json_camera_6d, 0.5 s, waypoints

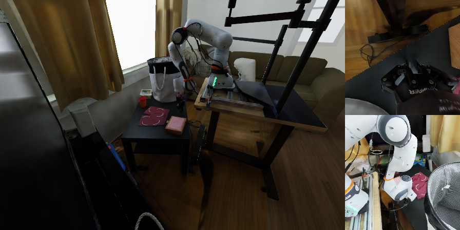R 94 -46 1379, 16 87 46, -53 47 -71, 27. Camera 744, 0 -83 -55
{"arm": {"position": [0.094, -0.046, 1.379], "rotation": [0.835, 0.131, -0.534, -0.526, 0.474, -0.706], "gripper": 0.027}}

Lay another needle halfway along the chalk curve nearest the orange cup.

{"arm": {"position": [0.092, -0.040, 1.386], "rotation": [0.830, 0.146, -0.538, -0.538, 0.469, -0.701], "gripper": 0.026}}
